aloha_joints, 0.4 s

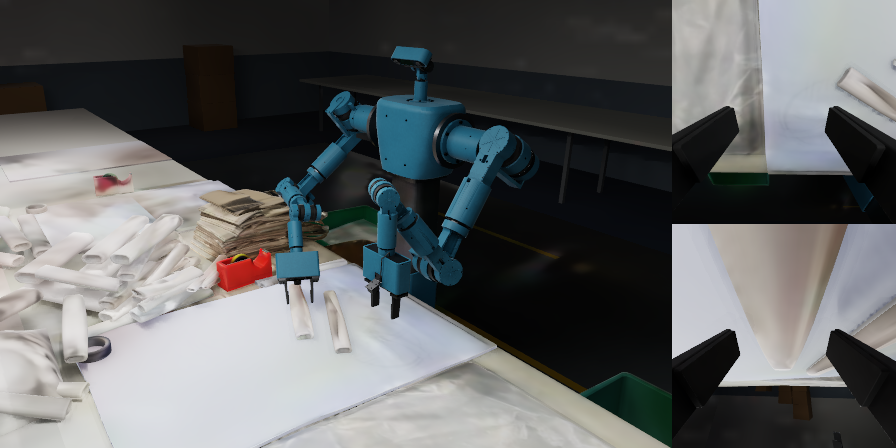R joints 138 -82 9 85 42 -54 12, 462 -27 55, 25 51 -82, -91 42 -1, 72. L joints -123 -89 105 -109 -14 141 -24, 464 414 221, -1 0 -100, 1 -100 0, 72. Camera 1339 1476 951, -53 -78 -34, -83 56 0
[-2.148, -1.559, 1.837, -1.910, -0.249, 2.461, -0.421, 1.00, 2.408, -1.434, 0.154, 1.486, 0.725, -0.940, 0.205, 1.00]

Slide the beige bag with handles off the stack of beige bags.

[-2.152, -1.563, 1.839, -1.906, -0.248, 2.461, -0.424, 1.00, 2.432, -1.431, 0.171, 1.530, 0.736, -0.986, 0.229, 1.00]
